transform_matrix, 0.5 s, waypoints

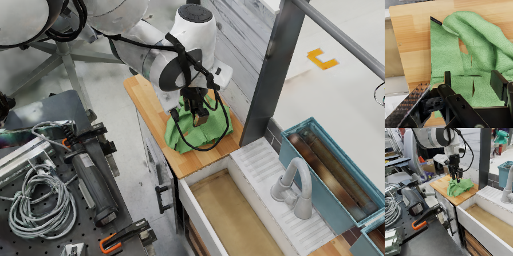R 582 142 193, -2 0 -100, 2 100 0, 54. Camera 347 -367 985, 23 50 -84, 91 -42 0
matrix: -1.000 0.022 -0.017 0.582 0.022 1.000 0.003 0.142 0.017 0.003 -1.000 0.193; gripper: 0.054

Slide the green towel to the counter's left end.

matrix: -1.000 0.025 0.002 0.589 0.025 1.000 -0.001 0.155 -0.002 -0.001 -1.000 0.131
